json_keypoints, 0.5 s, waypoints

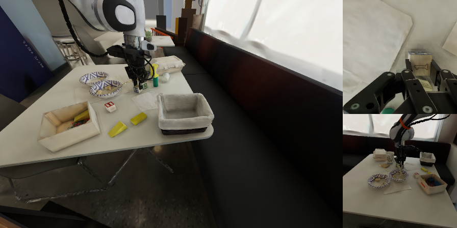R 641 -188 31, -17 3 -98, 20 98 0, 30. Camera 191 -487 329, 70 18 -69, 27 -96 3
{"arm": {"points": [661.5, -191.9, 148.9, 635.9, -212.4, 30.8, 645.8, -163.5, 30.6]}}

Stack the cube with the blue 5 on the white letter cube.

{"arm": {"points": [543.8, -167.2, 198.8, 520.6, -168.6, 80.6, 527.6, -149.8, 80.7]}}
